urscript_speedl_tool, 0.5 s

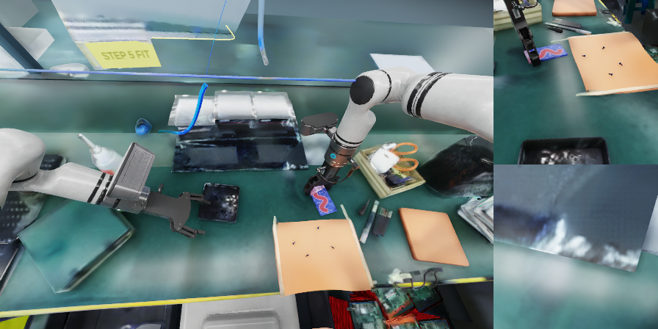R 259 515 211, 6 98 -18, 96 0 29, 66. L -80 465 108, 76 65 -7, -8 -1 -100, 66. Camera 529, 6 87 49, 100 -7 0

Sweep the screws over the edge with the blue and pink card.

speedl(in_tool([0.001, -0.004, -0.002, 0.01, 0.00, 0.00]), a=5) # right
rq_move(201) # right
speedl(in_tool([0.000, 0.000, 0.000, 0.00, 0.00, 0.00]), a=5) # left
rq_move(0) # left
